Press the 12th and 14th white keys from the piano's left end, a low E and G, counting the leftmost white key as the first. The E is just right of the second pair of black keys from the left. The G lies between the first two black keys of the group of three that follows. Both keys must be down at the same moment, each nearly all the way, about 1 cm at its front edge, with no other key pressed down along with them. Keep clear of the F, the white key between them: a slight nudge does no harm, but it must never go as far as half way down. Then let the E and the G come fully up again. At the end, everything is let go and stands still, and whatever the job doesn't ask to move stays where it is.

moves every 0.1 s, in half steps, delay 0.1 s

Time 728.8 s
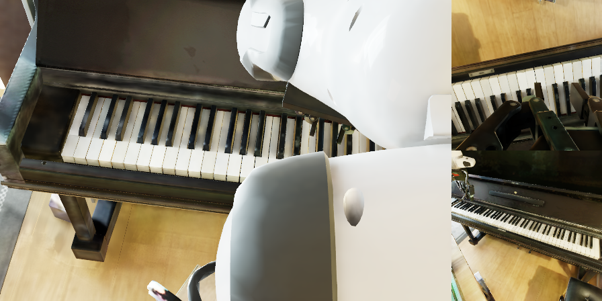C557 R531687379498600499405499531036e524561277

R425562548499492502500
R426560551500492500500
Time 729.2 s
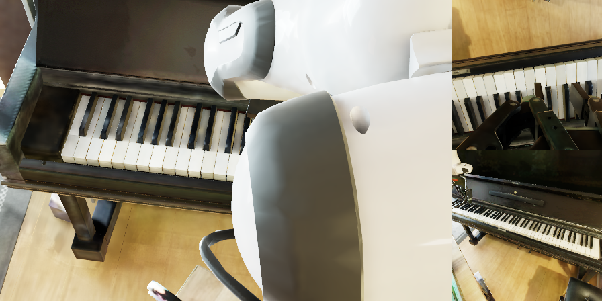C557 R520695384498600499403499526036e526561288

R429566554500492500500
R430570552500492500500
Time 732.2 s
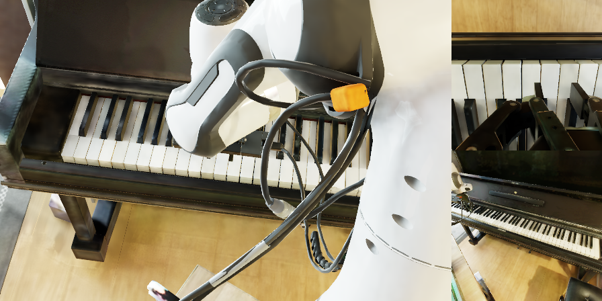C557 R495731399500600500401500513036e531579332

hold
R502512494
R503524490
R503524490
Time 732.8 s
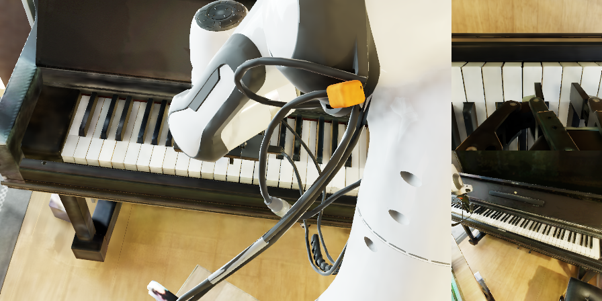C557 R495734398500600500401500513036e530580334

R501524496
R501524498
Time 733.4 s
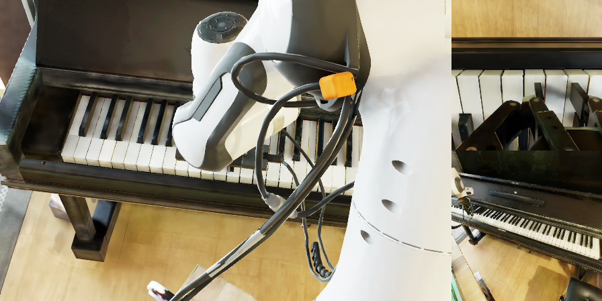C557 R496738397500600500401500513036e530582336

R498512501
R498512501
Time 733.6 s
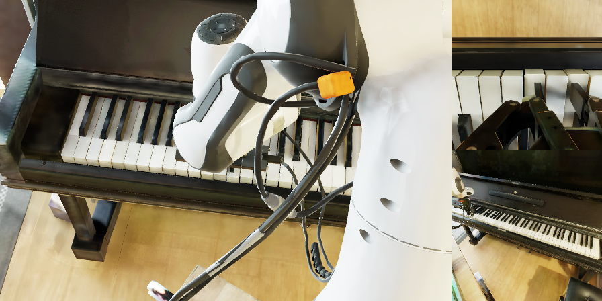C557 R496738397500600500401500513036e530582336

R499512502
R499512502
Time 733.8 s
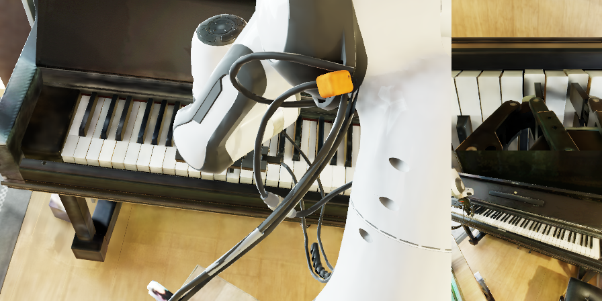C557 R495739397500600500401500513036e529583337

R499512502
R499510502
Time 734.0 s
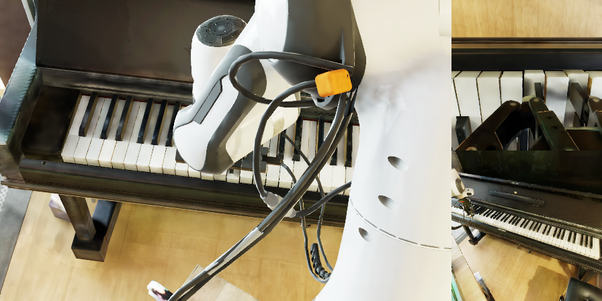C557 R495739397500600500401500513036e529583337

R499508502
R499506502
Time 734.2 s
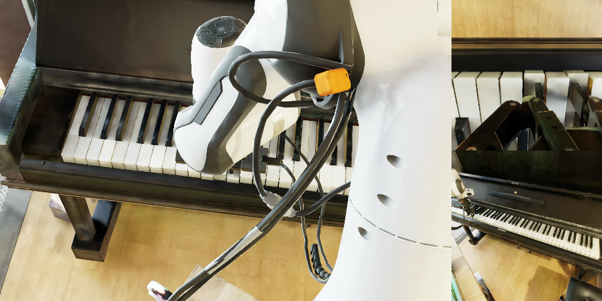C557 R495740397500600500401500513036e529583337

R500504500
R500504500
R500504500
R500504500
R500504500
R500490500
R500474500
R499450498
R499426496
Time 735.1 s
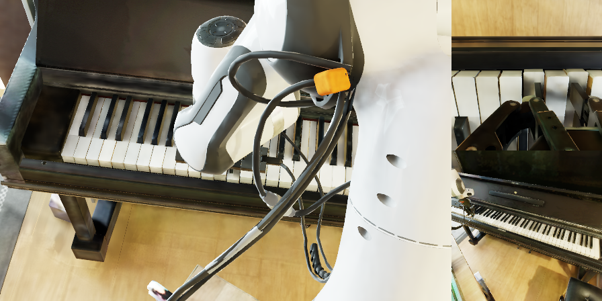C557 R495739398500600500401500513036e529583337

R502402486
R508390473
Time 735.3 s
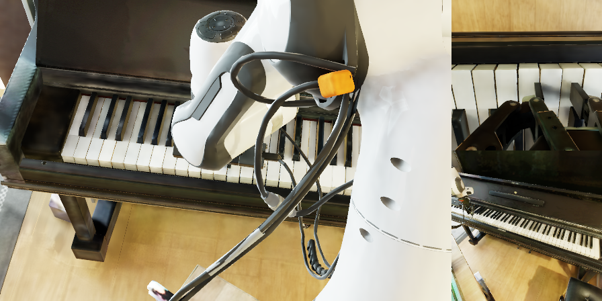C557 R494735400499600502401498515036e530581335

R513392458495496496540
R516400448495496496540
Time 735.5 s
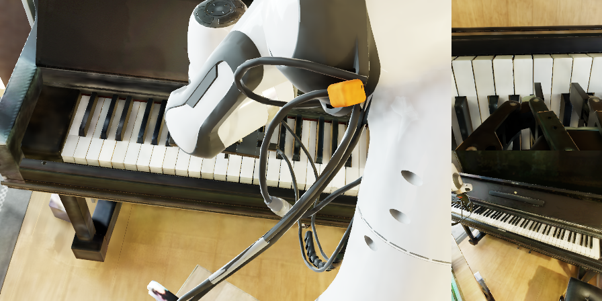C557 R493728401498600502401498515039e530578331

R517426449495496496540
R519452451495496496540
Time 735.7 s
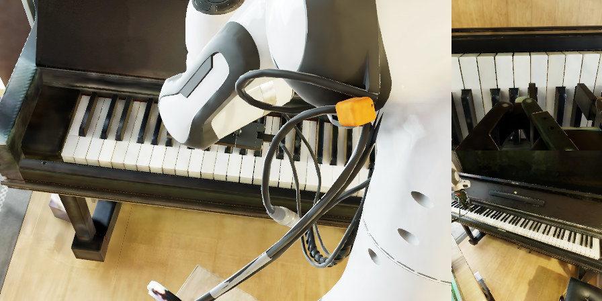C557 R492723400498600503401498515057e530575327

R519470458495496496531
R518482462493496496522
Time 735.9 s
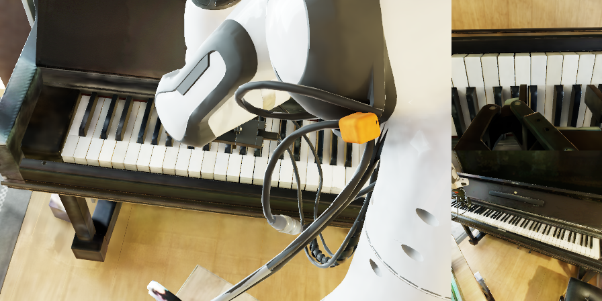C557 R493721398499600503401498515075e530573324

R516484467492496498513
R516484469492496498500
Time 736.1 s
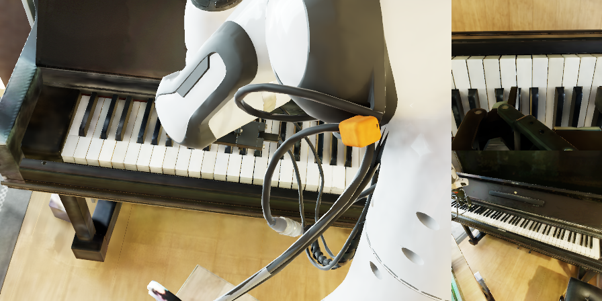C557 R493721397499600502401499514088e530573324

R513482477495496496500
R511484484
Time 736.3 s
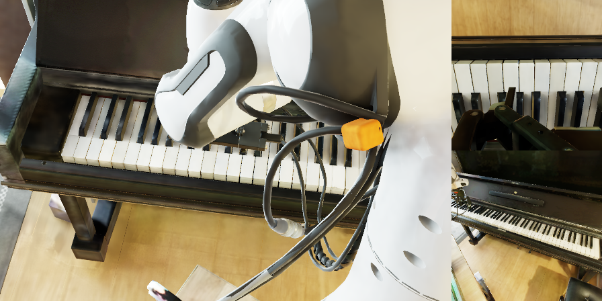C557 R494720395499600500401499514088e530572322

R505490491
R501496496
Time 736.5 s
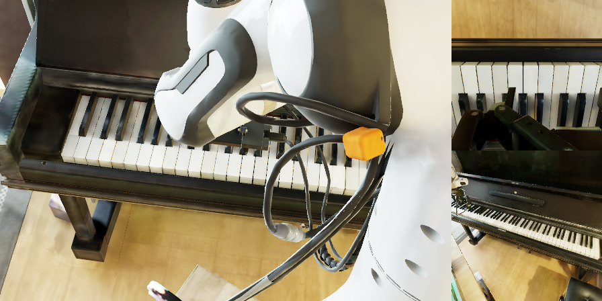C557 R495719394500600500401501513088e530571321

hold
R499504502
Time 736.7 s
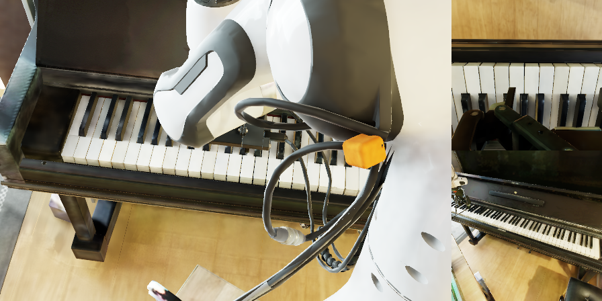C557 R495718394501600500401501512088e530570320

R499504504
R499504504
R497504503
R497504503
R497504503
R497504503
R497504503
R497504503
R497504503
R496502505
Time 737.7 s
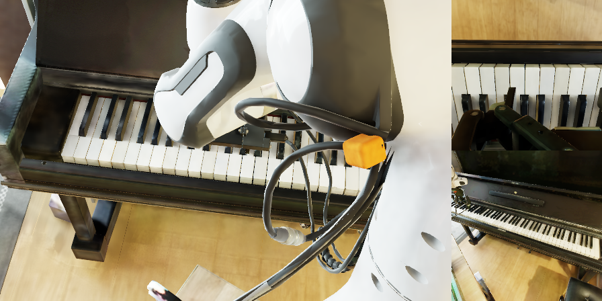C557 R495719394501600499401501513088e530571320

R498502506
R498500506
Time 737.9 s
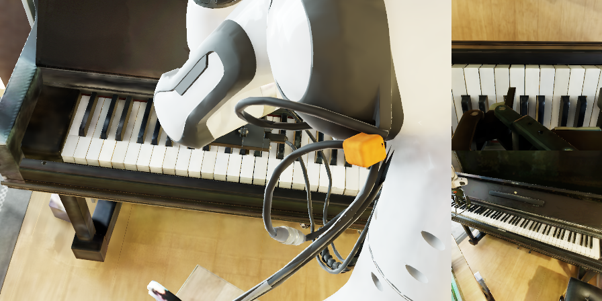C557 R495719394501600499401501513088e530571320

R498500506
hold
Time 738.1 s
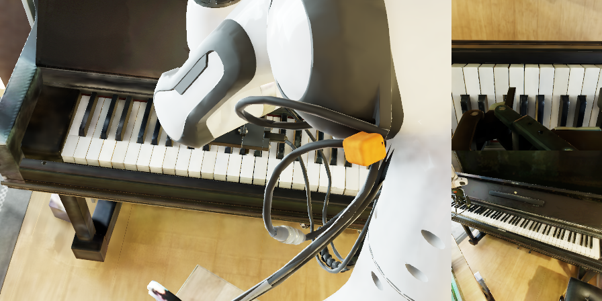C557 R495719394500600499401501513088e530571321

hold
hold
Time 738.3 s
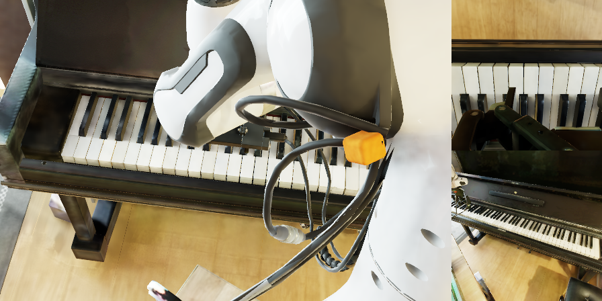C557 R495719394500600499401500513088e530571321

hold
hold
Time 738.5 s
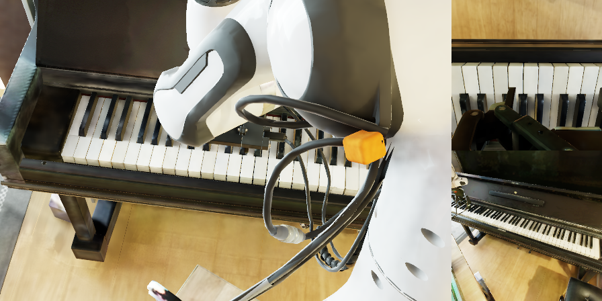C557 R495719394500600499401500513088e530571321

hold
hold
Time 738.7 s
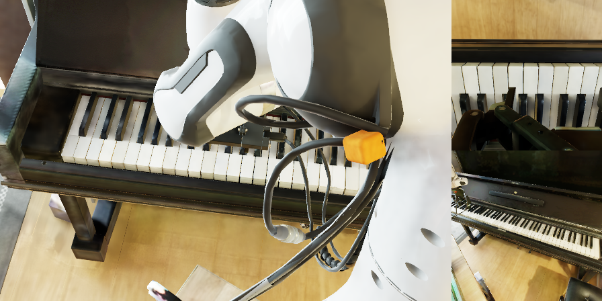C557 R495719394500600499401500513088e530571321

hold
hold
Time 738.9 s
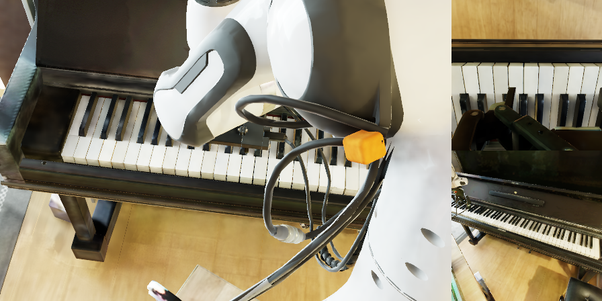C557 R495719394500600499401500513088e530571321

hold
hold
